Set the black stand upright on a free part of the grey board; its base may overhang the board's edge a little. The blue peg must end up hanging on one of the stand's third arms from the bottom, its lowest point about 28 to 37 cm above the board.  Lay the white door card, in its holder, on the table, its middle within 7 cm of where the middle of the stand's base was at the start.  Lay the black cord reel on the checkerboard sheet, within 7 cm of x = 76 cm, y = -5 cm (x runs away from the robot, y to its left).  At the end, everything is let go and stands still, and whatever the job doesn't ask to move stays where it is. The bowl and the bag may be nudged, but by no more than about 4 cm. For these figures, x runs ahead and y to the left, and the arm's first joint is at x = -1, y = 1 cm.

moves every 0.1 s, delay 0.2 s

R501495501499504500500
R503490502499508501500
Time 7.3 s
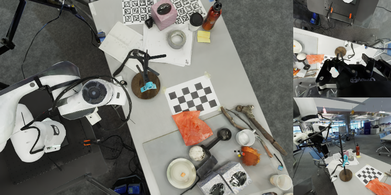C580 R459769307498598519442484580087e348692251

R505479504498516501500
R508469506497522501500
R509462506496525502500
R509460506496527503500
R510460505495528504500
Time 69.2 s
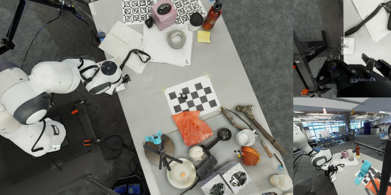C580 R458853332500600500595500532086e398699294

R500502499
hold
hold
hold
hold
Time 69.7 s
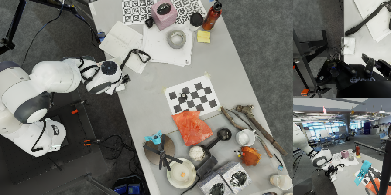C580 R458854332500600499595501532086e398699294

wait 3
R500504497
R500508494
R501516490501501500500
R502522487
R503520488
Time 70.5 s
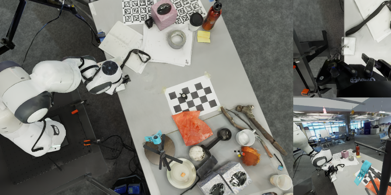C580 R458856331498600498595503532086e399700295

R504521492
R503519496501500497500
R503517499501500497500
R503515500501500497500
R504513501502500497500
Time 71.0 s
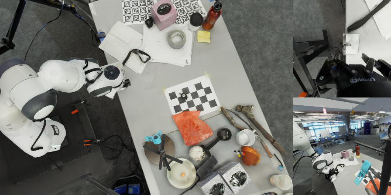C580 R457862328497600498595503531086e402703298

R505512502502500497500
R506512502502500497500
R506509502502500497500
R506508502502500498500
R505507502502499498500
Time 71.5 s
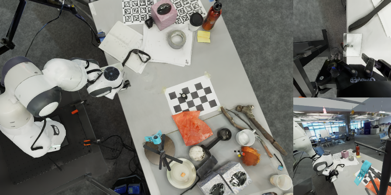C580 R457866328498600497595503531086e405705300

R505505502502499498500
R505503501502500497500
R505502501502500497500
R504501502502500497500
R504501502502500497500
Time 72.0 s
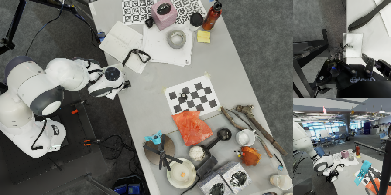C580 R458867328498600498595503531086e406706301

R502501501
R501501499501500499460
R499500498500500500460
R498500498500500500460
R498499499500500500460
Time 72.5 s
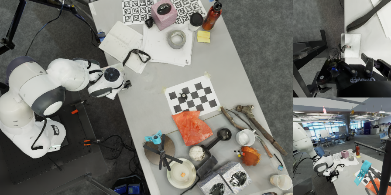C580 R459868328499600499595501531073e407707301

R498499499500500500460
R498499499500500500460
R498499499500500500460
R498499499
R498499499
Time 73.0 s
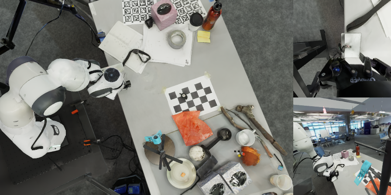C580 R459868328500600499595500531068e407707301

R498499499
R498499499
R498499499
R498499499
hold
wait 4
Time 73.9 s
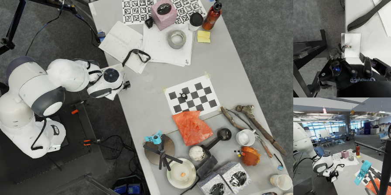C580 R458867328500600499595501531068e406706300

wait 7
R502494501
R504489501
R512479499
R519470496
R531470494
R540473493
R541481493
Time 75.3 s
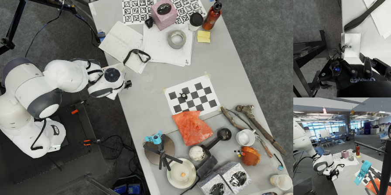C580 R463861328500600501595499530068e405704298

R545492491498498501490
R548500490497498501490
R551505489497498501490
R554512488496498501490
R554517489496498501490
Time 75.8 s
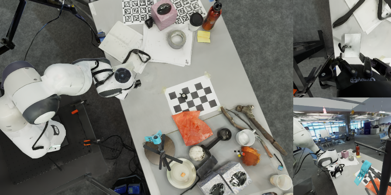C580 R478854326501600503595498530068e407704295

R549519490496498502490
R542523492496499502490
R536525493497499502490
R529526495497499501490
R524525496498499502490
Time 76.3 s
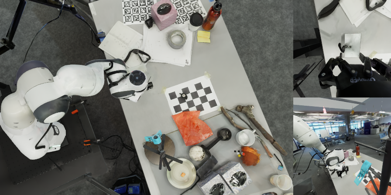C580 R492857324501600501595499530068e413709297

R519523498
R515521499
R513520499
R511519499
R510517499
